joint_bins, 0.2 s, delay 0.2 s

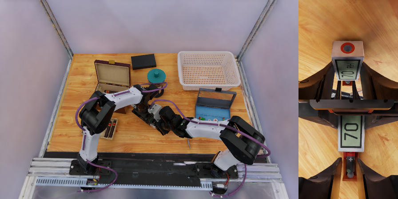R joints 52 88 37 3 0 0, 215 -30 33, 41 53 -74, 79 -61 -1, 23. L joints -41 117 80 -51 3 -93, 260 20 21, 0 -6 -100, 78 -62 4, 40. Camera -167 0 976, 50 3 -86, 2 -100 -2

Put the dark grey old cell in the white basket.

128 128 128 128 128 128 70 128 128 127 129 128 128 0
